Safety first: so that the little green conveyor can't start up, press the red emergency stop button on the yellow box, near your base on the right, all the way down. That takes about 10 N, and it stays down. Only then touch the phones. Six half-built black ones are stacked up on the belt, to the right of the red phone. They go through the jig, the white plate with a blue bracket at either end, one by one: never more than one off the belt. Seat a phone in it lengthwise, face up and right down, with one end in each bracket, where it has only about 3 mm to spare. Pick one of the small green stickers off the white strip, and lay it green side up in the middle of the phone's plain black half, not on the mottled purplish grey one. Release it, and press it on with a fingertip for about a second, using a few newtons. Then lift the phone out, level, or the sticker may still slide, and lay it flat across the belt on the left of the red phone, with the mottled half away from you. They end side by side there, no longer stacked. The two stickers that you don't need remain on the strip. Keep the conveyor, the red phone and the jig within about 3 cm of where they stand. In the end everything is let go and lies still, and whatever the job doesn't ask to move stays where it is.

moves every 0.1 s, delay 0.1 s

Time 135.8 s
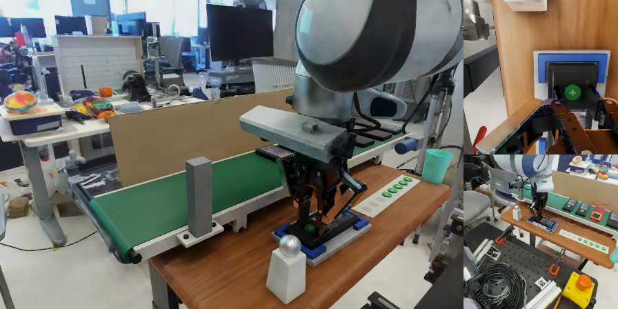C522 R533570345500600500439500579030e580417286

R500487499
R501489498500500499471
R503491497500500499471
R504495497500500499474
R504498497500500499485
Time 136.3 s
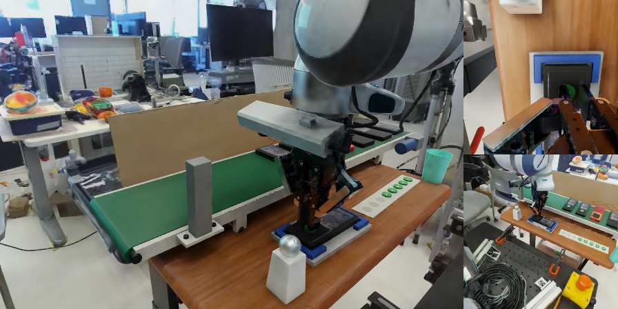C522 R532569346500600500439499579006e580417286

R504498497500500499494
R504501497
R504503497
R504505496
R504506495
R503504496
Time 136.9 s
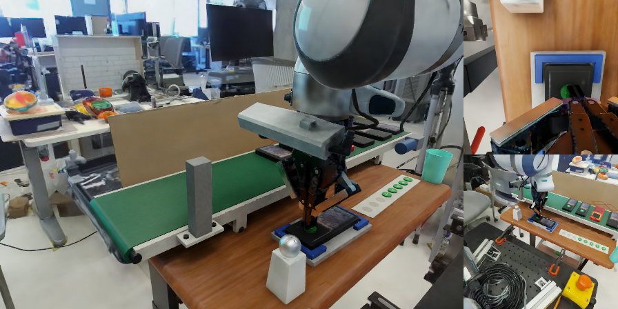C522 R532570346500600500439500579001e580417286

R503503496
R503503496
R503503496
R503503496
R503503496
R503503496
R503503496
R503503496
R503503496
R503503496
R503503496
R503503496
R502503498
R501503499
R501503499
R501503499
R501503499
R501503499
R501487499
R501471499
R502464499
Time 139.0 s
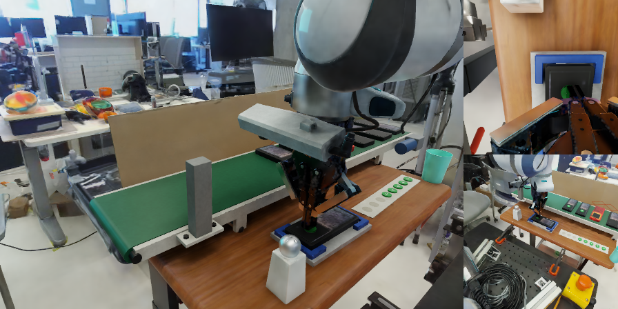C522 R532569346500600501439499579001e581417286

R503458498
R506464498
R509473499499502498500
R518485503499502497540
R526492507499502497540
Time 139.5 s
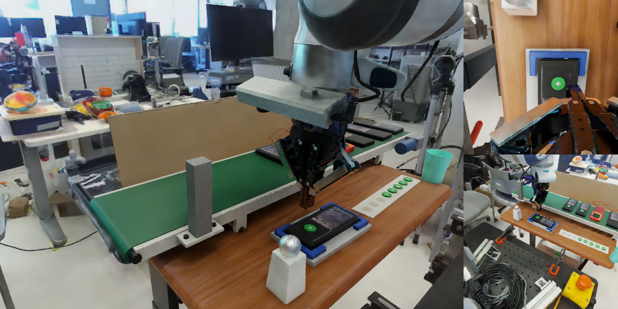C522 R531561348498600501438498578004e584413284

R528499508499502497540
R526503509499501498540
R519507507499500498540
R512511505500500499540
R505515502500500500535
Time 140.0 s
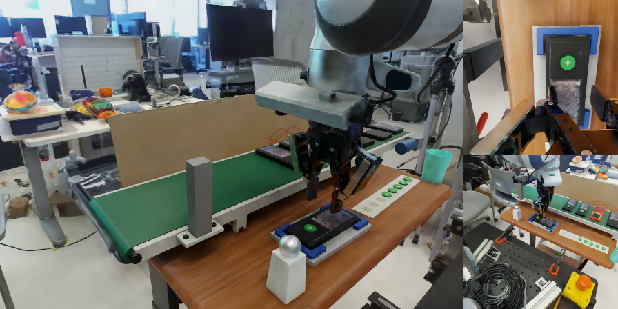C522 R539564350501600500439500580051e585414286

R501517500500500500526
R500517500500500500517
R500516502500500500507
R499513503
R499510505
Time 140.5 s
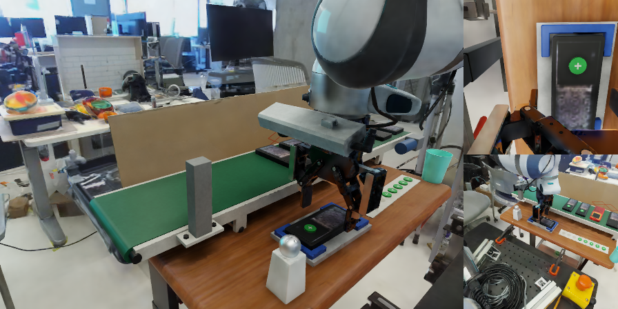C522 R540571349501600500440500580077e581417288

R498506506
R496503506
R496500506
R495498506
R495497506
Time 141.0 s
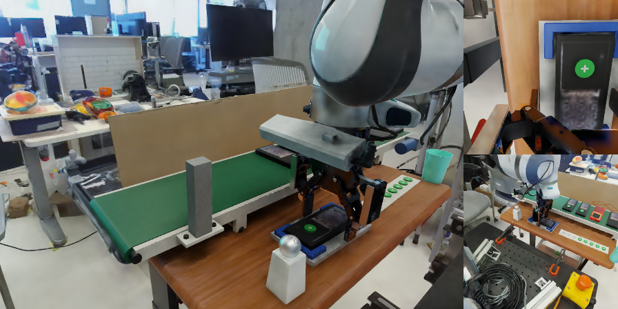C522 R540574349501600500440501580076e580419289

R496497506
R496497506
R496497506
R497497505
R498498502
hold
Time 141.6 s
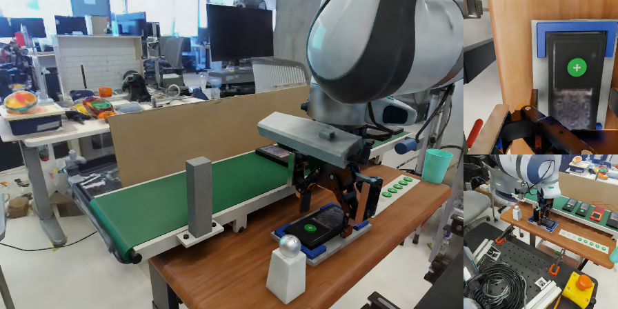C522 R539573351500600501440499580076e580419290

hold
R500500498
hold
hold
hold
hold
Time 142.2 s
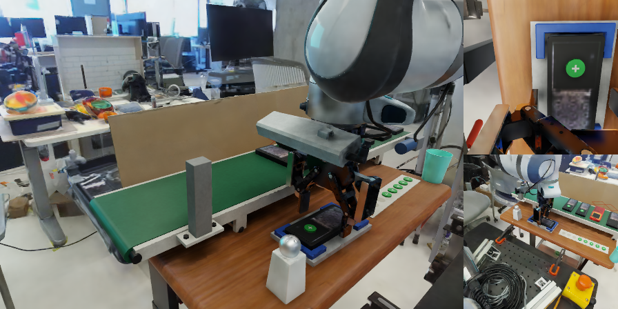C522 R539573350501600500439500580076e580419290

hold
R501500500500500500460
R501500500500500500460
R501500500500500500463
R501500500500500500473
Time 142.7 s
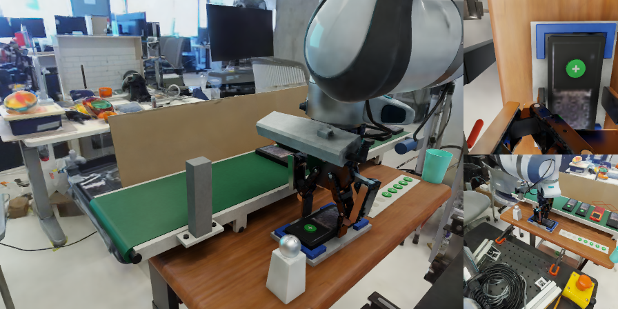C522 R539573350501600500439500580053e580419289

R501500500500500500482
R501500500500500500483
R501500500500500500483
hold
R501493497
R502486494
R502473494
R502460495
R500448499501488500490
R498441501501478500490
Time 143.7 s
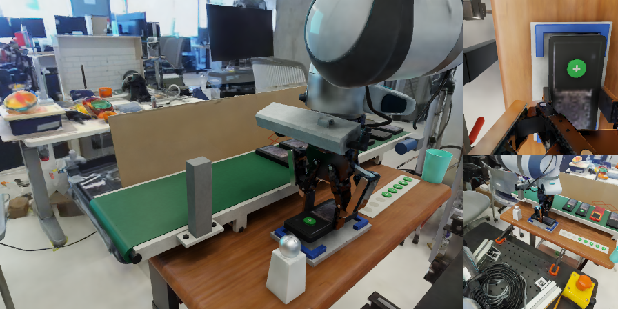C522 R538567351501600500437501578053e583416288

R494450506501469500490
R491461512500465500490
R487477520501462499490
R483489527501461499490
R479496530501461499490
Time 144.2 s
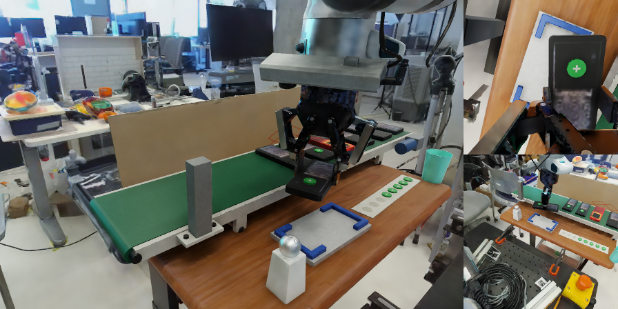C522 R534553356499600500410499544053e589412286

R477501533501461498490
R475504535501461498490
R474505535501461498490
R474505536501461498490
R473504536501460498490
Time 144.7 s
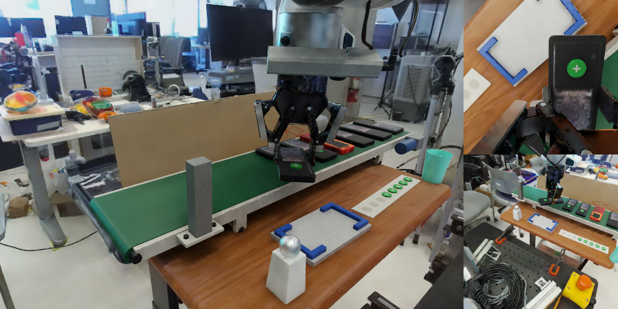C522 R526552366499600499400499497053e586416293

R473504537501460498490
R472503537501460499490
R473507536502461499490
R474510535502461499490
R481516526502472498490
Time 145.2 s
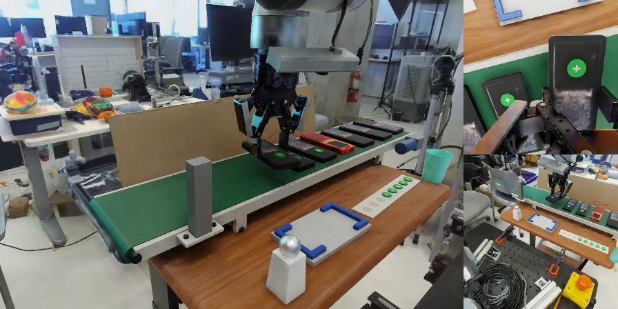C522 R518553377498600499414498449053e583423301

R487520517501484498490
R492520511501492498490
R495518507501496498490
R496513507502497499490
R497510507502498499490
